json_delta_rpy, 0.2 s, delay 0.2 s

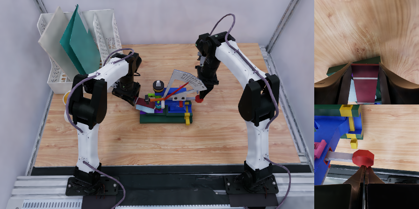R 332 -133 146, -7 14 -99, -4 -99 -14, 0. L 372 162 51, 5 14 -99, 94 -33 0, 35. Camera -200 51 920, 53 0 -85, -1 -100 -1

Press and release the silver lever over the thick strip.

{"left": {"position": {"x": -7.4, "y": 0.8, "z": 0.2}, "rotation": {"roll": -0.1, "pitch": -0.1, "yaw": 3.9}, "grip": 0.00}}
